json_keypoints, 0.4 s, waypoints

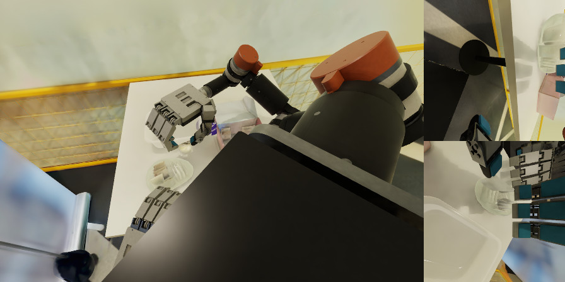R 428 -300 157, 6 15 -99, -64 -76 -15, 31, tips -99 -63 138, -99 -111 135, -69 -121 128, -44 -137 125. L 285 -91 4, -6 -48 -87, 78 -57 26, 145, tips -106 36 147, -156 203 128, -127 221 127, -100 244 121. Base. Head -52 53. Camera 104 -51 690, 38 -47 -80, -79 -62 -1
{"right": {"points": [421.4, -317.7, 275.5, 444.3, -280.4, 161.0, 412.0, -318.8, 153.2], "thumb": [-98.6, -62.8, 137.9], "index": [-99.2, -111.3, 135.4], "middle": [-69.2, -121.0, 128.3], "ring": [-43.6, -137.0, 124.8]}, "left": {"points": [292.3, -33.0, 108.8, 349.3, -137.8, 25.3, 220.8, -43.5, -17.6], "thumb": [-106.4, 36.1, 146.9], "index": [-155.6, 202.6, 128.4], "middle": [-126.6, 221.1, 126.7], "ring": [-99.9, 243.8, 120.8]}, "base": [0.0, 0.0, 0.000], "head": [-0.906, 0.930]}

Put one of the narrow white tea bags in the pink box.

{"right": {"points": [373.3, -457.8, 283.7, 407.2, -427.0, 170.0, 370.5, -460.1, 161.2], "thumb": [-98.6, -62.7, 138.0], "index": [-99.2, -111.2, 135.4], "middle": [-69.1, -120.8, 128.2], "ring": [-43.5, -136.7, 124.6]}, "left": {"points": [292.3, -33.0, 108.9, 349.1, -137.7, 25.3, 221.0, -43.7, -17.5], "index": [-156.1, 203.3, 128.0], "middle": [-126.9, 221.7, 126.3], "ring": [-100.0, 243.9, 120.7]}, "base": [-0.1, 0.0, -0.001], "head": [-0.903, 0.927]}
